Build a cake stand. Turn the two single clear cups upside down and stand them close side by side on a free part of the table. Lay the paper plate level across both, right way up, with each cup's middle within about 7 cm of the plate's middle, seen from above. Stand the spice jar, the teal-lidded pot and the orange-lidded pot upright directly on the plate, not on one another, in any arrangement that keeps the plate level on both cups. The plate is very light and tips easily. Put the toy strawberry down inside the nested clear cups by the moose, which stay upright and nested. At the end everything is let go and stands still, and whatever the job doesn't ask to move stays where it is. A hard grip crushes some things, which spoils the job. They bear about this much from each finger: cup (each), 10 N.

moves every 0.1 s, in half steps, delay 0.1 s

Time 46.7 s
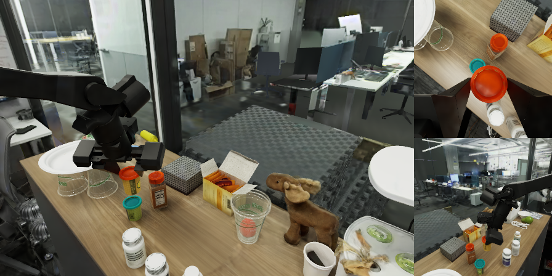C526 R453580375502591542600501492048

R407470558504492500500
R395486566506492500500
R387496570506492500500
R387494570506492500500
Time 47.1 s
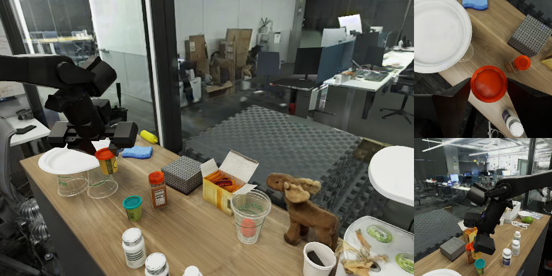C526 R434575387501590545600501498048

R389494568504494500500
R389494570504494500500
R389496570506496502500
R387494570506496502500
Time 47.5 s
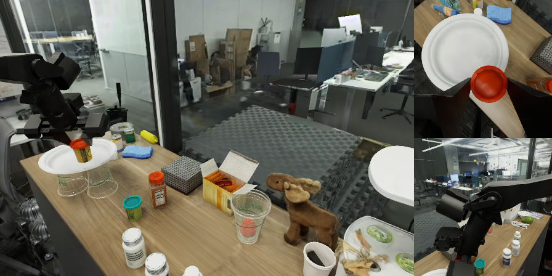C526 R412575401499588547600500502048

R401504560
R413510554502498500500
R441524537498498500500
R463536525494498500500
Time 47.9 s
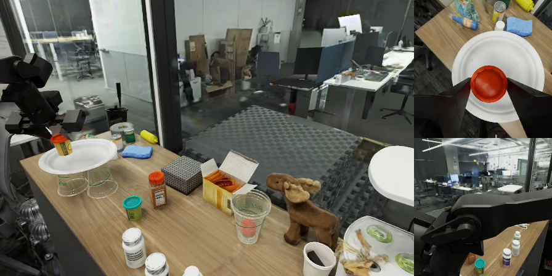C526 R393577413498588548600500505048

R484536510494498500500
R494532504
R496518500
R498510500
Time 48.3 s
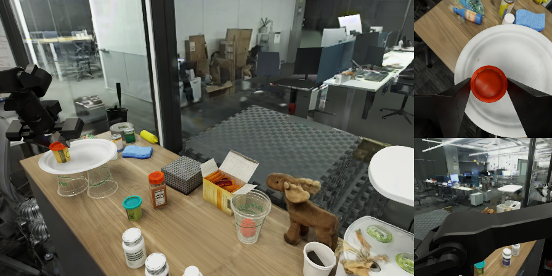C526 R390585415498589545600500505048

hold
hold
hold
hold
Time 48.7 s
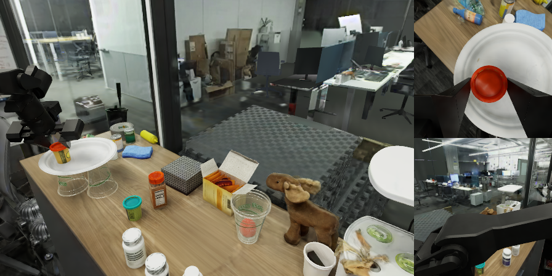C526 R390585415498589545600500505048

R500498500498500500516
R498498500498500500516
R500490496500500500511
R502482492
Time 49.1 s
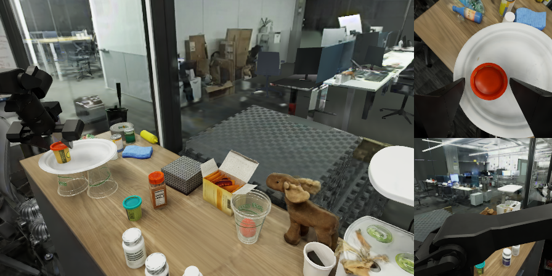C526 R390585415498590544600500505065

R508464480
R513454470500504500500
R539456457502510500500
R559462451506514500500
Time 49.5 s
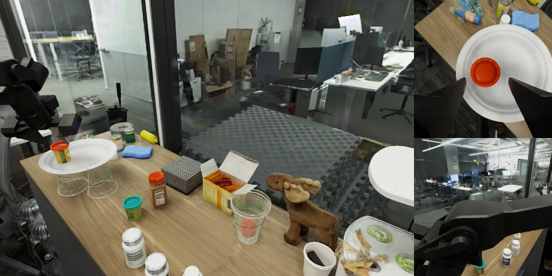C526 R391580411498589545600500505064

R585482446508520500500
R601492444508524500500
R605510444508526500500
R605520444508526500500
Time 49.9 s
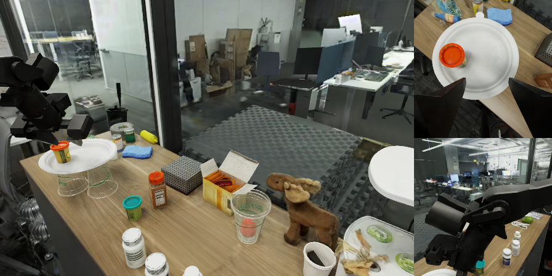C526 R409575399505587549599500489064

R597538444510524498500
R591552446508522498500
R589564446506522498500
R587566446508520498500
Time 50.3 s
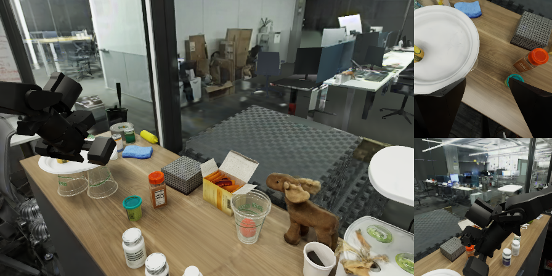C526 R428584387515584552596500472064

R577560450508518498500
R567556457506516498500
R547534473504512498500
R532522481502508498500
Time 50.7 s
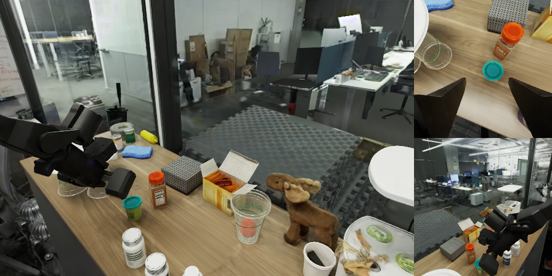C526 R443596377523581554592500460064

R512508494
R504502500
hold
R502496502
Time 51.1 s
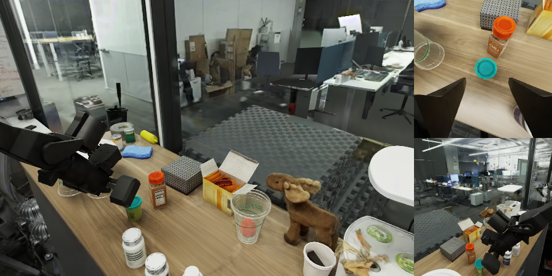C526 R445598376525580554591500458064

hold
R502496502
hold
hold
hold
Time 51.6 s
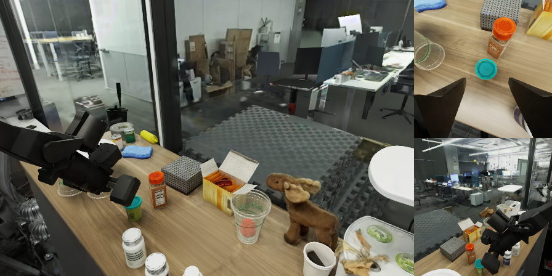C526 R445597376525580554591500458064

hold
R502508504
R504516508
R508532518
R513540526
R515546530
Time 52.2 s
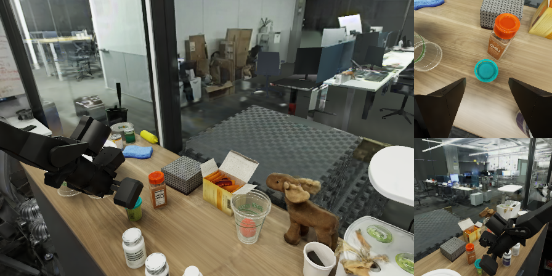C526 R446602378525581554591500458064

R515548532
R513538528
R510528522
R506518514
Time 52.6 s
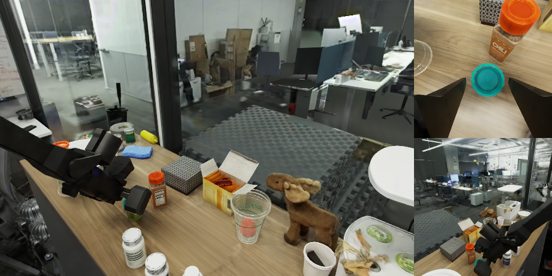C526 R449611383525581554591500458064

R504512508
R502504504502500500478
R500502502500500500478
R500500500500500500491
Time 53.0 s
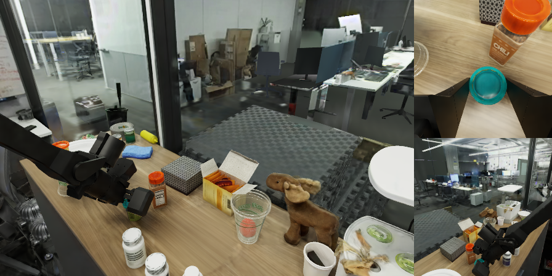C526 R449613385525580554591500458049

R500498500500500500495
R500502500500500502495
R500500500500500502495
R500500500500500500505
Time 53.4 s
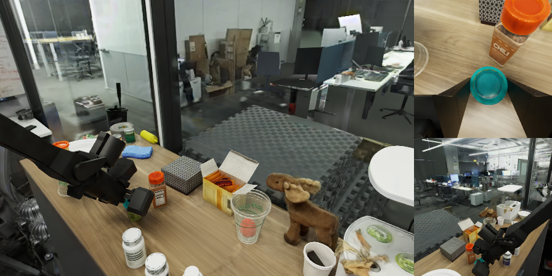C526 R450613385525581554591500458048

hold
hold
R500492500
R500482500
R492456506
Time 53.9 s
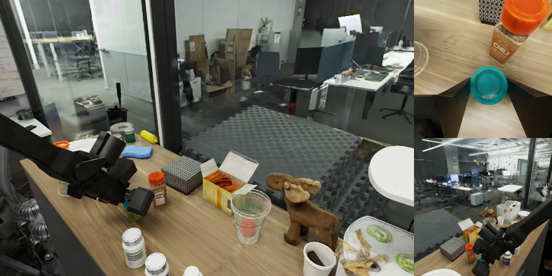C526 R449613385524581553591500458048

R486434512502496500500
R475414525502492500500
R463406533500490500500
R449400543500488500500
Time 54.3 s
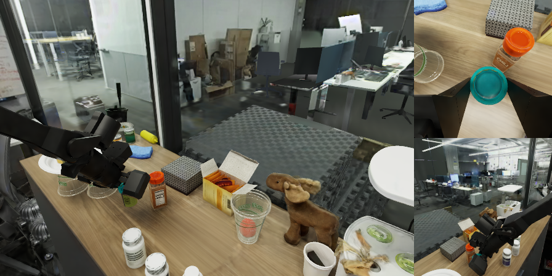C526 R446600388522581554592500461048

R445400545502486498500
R441408549502486498500
R435418555502484500500
R425442560500482500500
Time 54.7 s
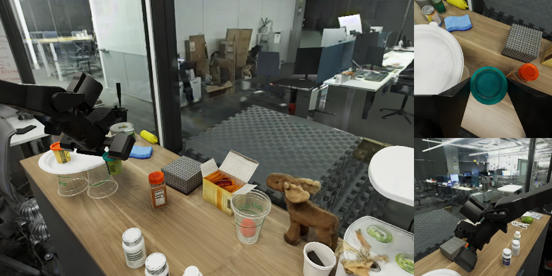C526 R437583397518580557595500470048

R417462564500480500500
R423492560500482500500
R433512553500484500500
R457530535500490500500
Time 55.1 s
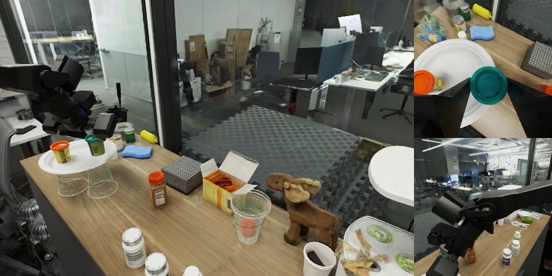C526 R420576411510581558599500484048

R474536523502494500500
R490536510
R498530504
R498516502
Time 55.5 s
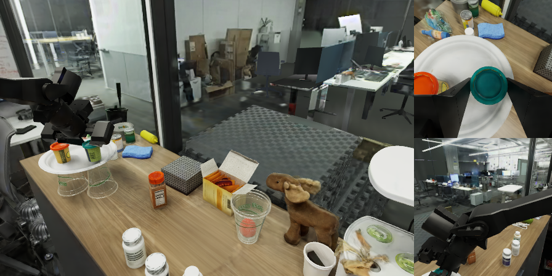C526 R415584415508581559599500487048

R498506502
hold
hold
hold
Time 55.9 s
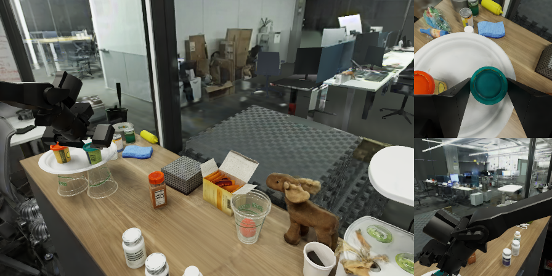C526 R415585415508581559599500487048

hold
R500500500500500500517
R500500500500500500517
R500492494500500500510
R500484486
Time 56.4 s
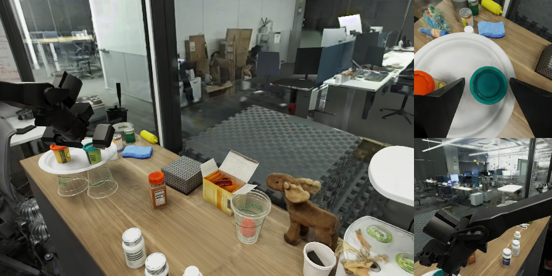C526 R415585415508581559599500487066

R505472472
R511466462502504500500
R541476451506510500500
R563490445508514498500
